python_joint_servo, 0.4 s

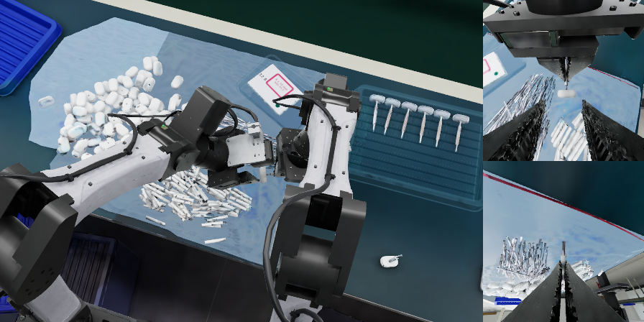R joints 4 126 100 -72 -19 71, 381 -98 49, -17 31 -94, -93 -36 5, 6. L joints -21 103 63 -19 28 40, 365 -43 78, 25 -60 -76, -93 -36 -2, 53. Camera 75 -115 890, 34 11 -93, 30 -95 0
right.servo_j([0.065, 2.204, 1.742, -1.260, -0.326, 1.246])
right.gripper.move(0.006)
left.servo_j([-0.359, 1.800, 1.106, -0.335, 0.487, 0.704])
left.gripper.move(0.053)

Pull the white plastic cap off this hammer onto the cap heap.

right.servo_j([0.060, 2.163, 1.741, -1.272, -0.342, 1.248])
right.gripper.move(0.002)
left.servo_j([-0.377, 1.860, 1.114, -0.263, 0.527, 0.678])
left.gripper.move(0.054)
